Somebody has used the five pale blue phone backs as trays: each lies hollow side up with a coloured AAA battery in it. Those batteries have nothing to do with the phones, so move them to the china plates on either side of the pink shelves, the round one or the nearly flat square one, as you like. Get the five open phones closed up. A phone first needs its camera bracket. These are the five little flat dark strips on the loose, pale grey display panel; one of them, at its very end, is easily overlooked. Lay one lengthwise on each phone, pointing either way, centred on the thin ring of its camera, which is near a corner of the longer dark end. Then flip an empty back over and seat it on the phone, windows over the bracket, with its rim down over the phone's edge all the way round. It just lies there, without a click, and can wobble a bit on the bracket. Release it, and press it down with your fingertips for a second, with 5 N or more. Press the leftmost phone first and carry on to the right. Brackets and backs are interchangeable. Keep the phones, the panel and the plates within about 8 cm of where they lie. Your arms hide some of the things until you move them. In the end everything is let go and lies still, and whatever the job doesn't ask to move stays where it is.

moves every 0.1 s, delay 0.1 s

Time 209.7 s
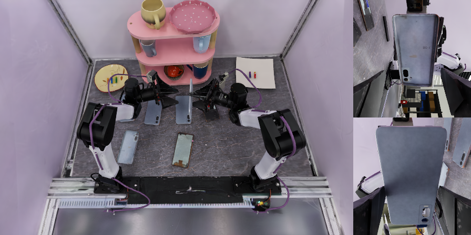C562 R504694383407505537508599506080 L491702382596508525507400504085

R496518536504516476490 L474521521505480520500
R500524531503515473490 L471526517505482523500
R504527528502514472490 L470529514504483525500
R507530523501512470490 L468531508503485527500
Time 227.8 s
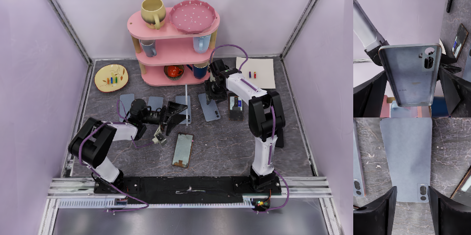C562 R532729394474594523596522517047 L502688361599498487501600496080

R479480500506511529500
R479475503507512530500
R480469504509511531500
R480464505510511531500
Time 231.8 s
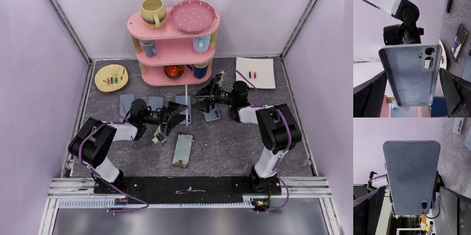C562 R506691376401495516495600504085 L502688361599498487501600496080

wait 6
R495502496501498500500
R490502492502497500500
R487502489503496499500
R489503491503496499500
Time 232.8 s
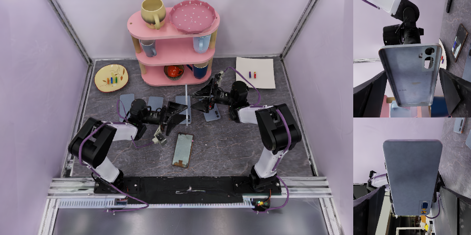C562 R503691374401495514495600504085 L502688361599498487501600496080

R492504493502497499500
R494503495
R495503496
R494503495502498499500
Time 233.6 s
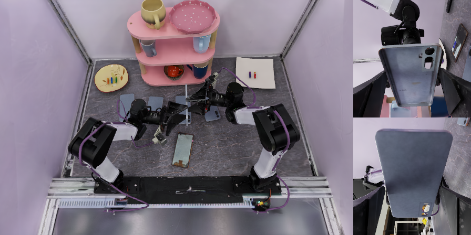C562 R499691371401495509495600506085 L502688361599498487501600496080

R498503498
R499503499
R500503499
R500503499
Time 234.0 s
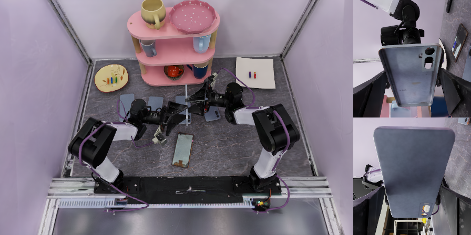C562 R499691370400495508495600506085 L502688361599498487501600496080

R500503499
R500502499
hold
hold
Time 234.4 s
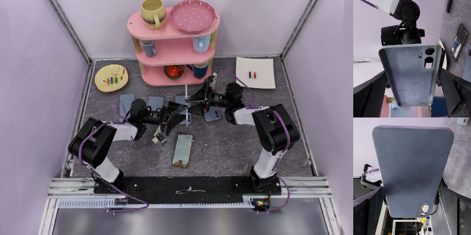C562 R499692370400495508496600507085 L502688361599498487501600496080

hold
hold
hold
R500499500500500501482
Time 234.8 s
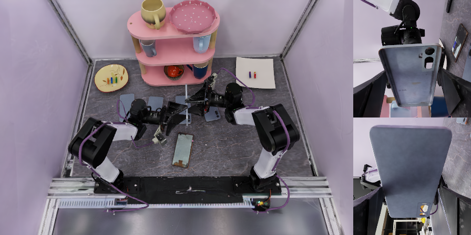C562 R499692370400496508496600506085 L502688361599498487501600496080

R500499500500500501482
R500499500500500501487
R500499500500500501488
R500499500500500501488
hold
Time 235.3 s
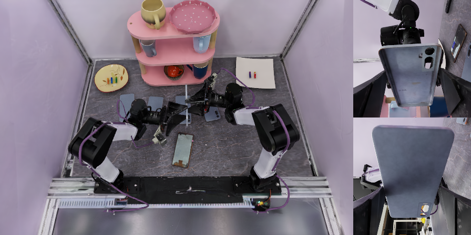C562 R499692370400496509496600506080 L502688361599499487501600495080

hold
L501498501501500500514
L501498501501500500507
L501498501500500500505
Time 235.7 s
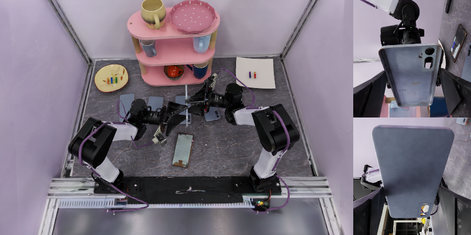C562 R499691370401495509495600506080 L502688361599499487501600496084

L500499501
hold
R500502500
R513502502 L488499501
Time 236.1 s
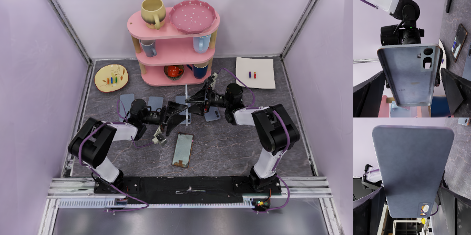C562 R499691370401494509495600507080 L502688361599499487501600496085

R526502504500500499490 L475499501
R526504518499506496490 L471502509496497501500
R523506533500513493490 L470508515491494503500
R512504533500513492490 L480514513488495504500
R507502540501516490490 L485518518484493506500
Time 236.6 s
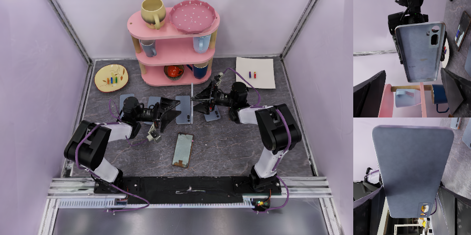C562 R505694375401499515499600504080 L494686367600499495501600496085

R507502548502519487490 L487518524482491506500
R508502542502517488490 L490514522485492505500
R512506543502518485490 L488513528484489506500
R514511542501519482490 L486517530482487507500
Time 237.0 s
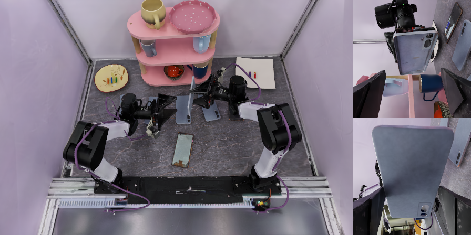C562 R505696386404508529509599505080 L491689373600503502498599484085

R518514544501520479490 L482520534479484508500
R521516543501520476490 L479521535479482509500
R526520538500518474490 L477523532478482510500
R529523533498517472490 L476524530478482510500
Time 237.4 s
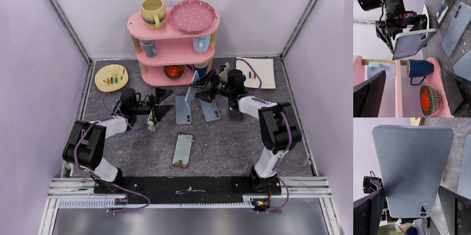C562 R508700398414524544528596502080 L486694384598512517494595469085

R532526527497515471490 L474524526478482510500
R534528522496514470490 L473524523478483510500
R537530516495512469490 L471525519477483511500
R539531512495510468490 L470523516478483511500
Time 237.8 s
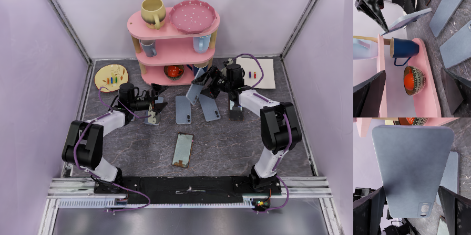C562 R515706405428545554550586496080 L478700393592525529492587452085

R541531508494508468490 L468524512477483511500
R543530504493506468490 L467524507477484511500
R544528500493505468490 L466522504477484512500
R546526498492503467490 L465521500478484512500
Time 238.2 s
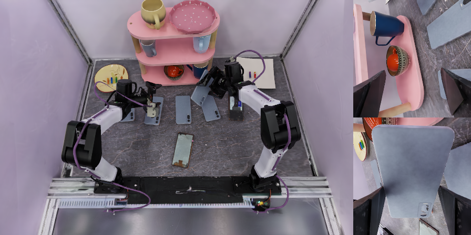C562 R523714406446564555571570488080 L469705398583541538491576436085

R547524494492502467490 L464520496478485512500
R548522492491501467490 L463520492478485512500
R549520489490500468490 L462517488478486513500
R549518487489499468490 L462515485478486513500
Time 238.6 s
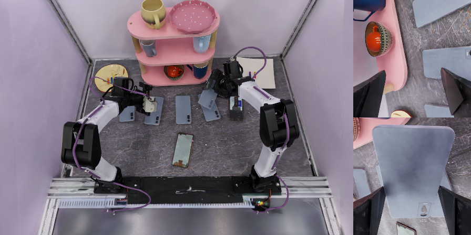C562 R533721405466579551587547484080 L459710398571558540492563423085

R549514485488498468490 L461513480477487513500
R550512483488497468490 L460511476477487513500
R551508480487496468490 L460509472477487513500
R551506479486495469490 L460508468477488514500
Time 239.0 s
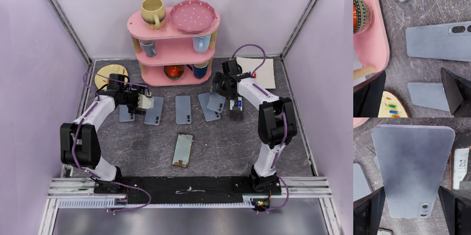C562 R544725402487589543596522484080 L448713394558573536495547412085

R551504478485494469490 L460505464477489514500
R551502478484493470490 L460502461476489514500
R547507480484494474490 L460499458476490514500
R542511483485494479490 L461496455476491514500
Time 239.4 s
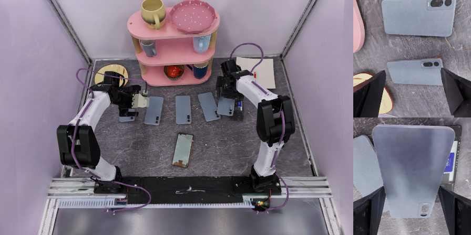C562 R554728397506594533599497489080 L436714387543586527499530405085

R533508487488496485490 L471498462481493510500
R526510491490497490490 L473496460481494509500
R520509495492498494490 L474495460481495508500
R517509497493499497490 L475492464483495508500
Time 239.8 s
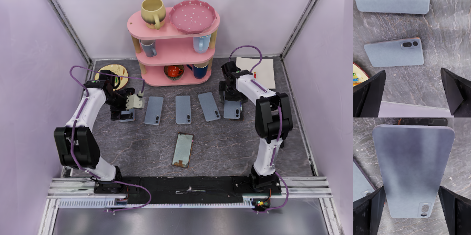C562 R559733395513596525599488494080 L427713378532594516502516401085

R515508498494500498490 L476493468485496507500
R512504499495500499490 L479496471487497505500
R508502500496499500490 L481498475488498504500
R506501500497499500490 L483498479490499503500
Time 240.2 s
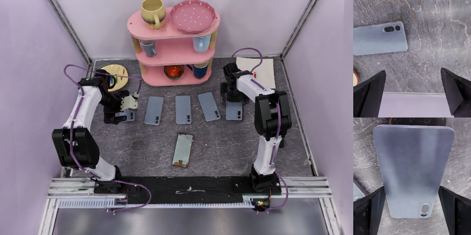C562 R562736394514597521599487494080 L420711372525597507506506400085

R506500501497499500490 L486499485493500501500
R507499501 L489501488494501500500
R508499501 L490502491495501499500
R508499501 L491503493496501499500
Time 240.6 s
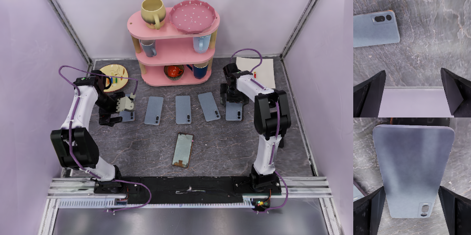C562 R562737394513597520599488495080 L416710370523597505507503400085

R507498501 L493503494496501499500
R507498501497500500490 L494504494496501499500
R507499500 L494504494496501499500
R507499500 L496504494495501498500
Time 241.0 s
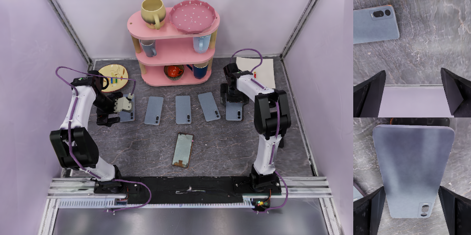C562 R562738395512597520599489495080 L414710370522597505507504400085

R507498499 L497504494495501498500
R506497498 L499504494495501498500
R504498497 L500505494495501498500
R502500495 L501505493495500498500
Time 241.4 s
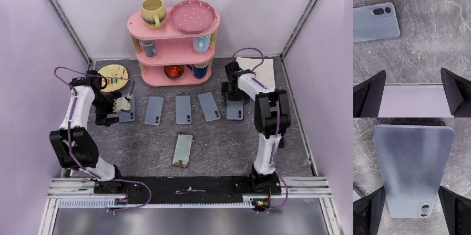C562 R563737396512597520599489495080 L413710370522597506506504400085

R501501496 L501505493495500498500
R500501498 L501505494495500498500
L501504496496500498500
L501502498
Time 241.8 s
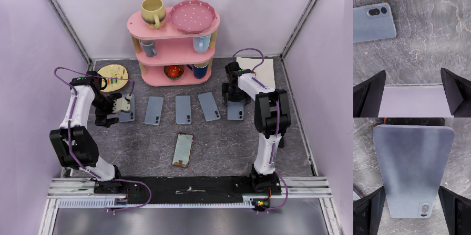C562 R563737394513598517599488496080 L413711368523597501506500400085

hold
L502499500
L502499501
L502499501
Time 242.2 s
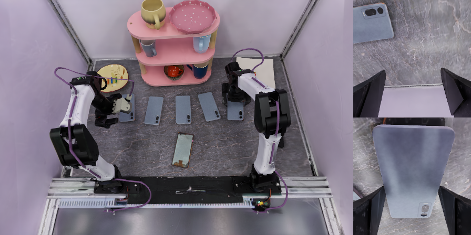C562 R563737394513598517599488496080 L413711368523597501506499400085

L502499501
hold
hold
hold
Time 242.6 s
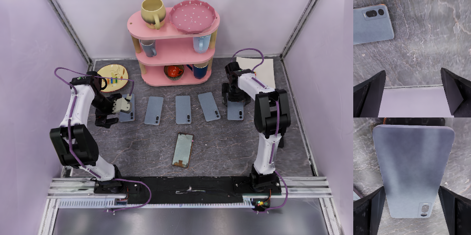C562 R563737394513598517599488496080 L413711368524597501506499400085

hold
R500503500
R501506500501500501490
R501506500
R501509499500499502490
R502511497
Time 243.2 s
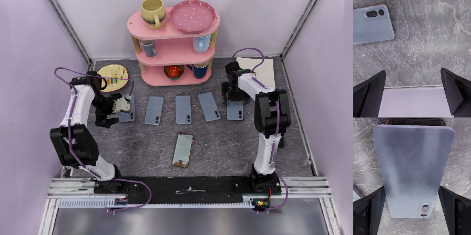C562 R563737396512597519599489495080 L413711368524597501506499400085

R504513497497500502490
R505514496496500503490
R504513495496500502490
R502509496497499501490
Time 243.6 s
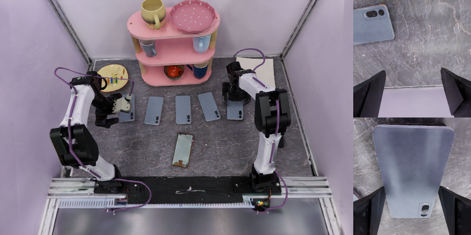C562 R564739396509598517599491495080 L413711368524597501506499400085

R500505497
R500504497
R500504497
R500504497
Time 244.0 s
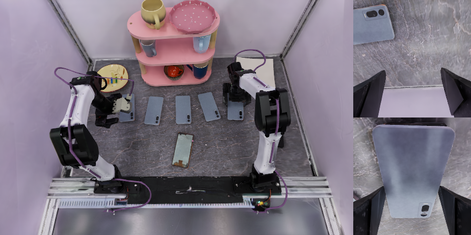C562 R564740396509598517600492496080 L413711368524597501506499400085

R500504497
R500504497
R500503497
R500503497
R500502498
